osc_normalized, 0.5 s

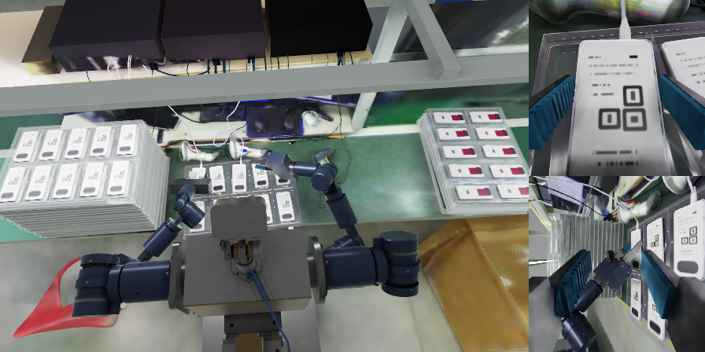R 486 -32 161, 38 86 -34, 3 -38 -92, 40. L 544 237 -11, 74 -6 -67, -7 -100 1, 62. Camera -197 -49 1278, 49 -1 -87, -6 -100 -2

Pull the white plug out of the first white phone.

[0.000, 0.000, 0.000, 0.000, 0.000, 0.000, 0.16, 0.011, -0.007, 0.204, -0.004, -0.004, -0.003, 0.00]
